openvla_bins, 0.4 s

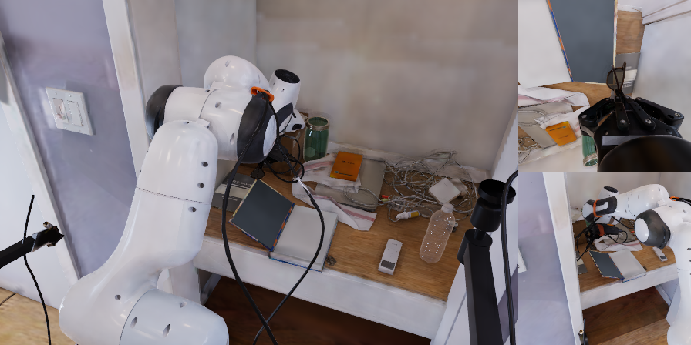R 7 -28 1325, -19 64 74, -89 -43 14, 5. Camera 889, 0 -83 -56

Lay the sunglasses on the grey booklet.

87 135 182 127 128 128 1
